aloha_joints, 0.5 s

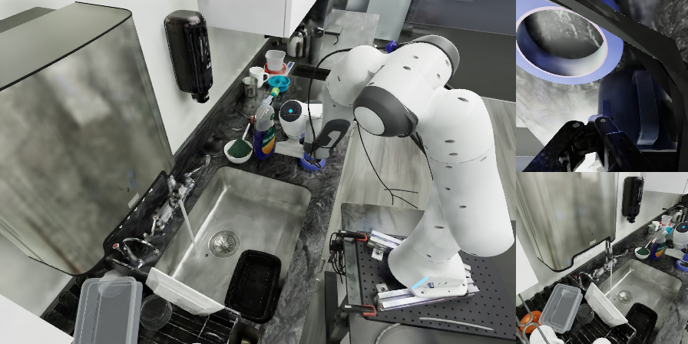R joints -2 32 -46 -128 -41 164 101, 373 -480 66, -15 -57 -81, 98 -22 -3, 50. Camera 422 471 867, 9 -68 -73, -99 -14 0
[-0.026, 0.561, -0.799, -2.234, -0.722, 2.865, 1.756, 0.57]

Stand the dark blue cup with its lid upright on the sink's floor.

[-0.072, 0.618, -0.763, -2.197, -0.684, 2.899, 1.765, 0.52]
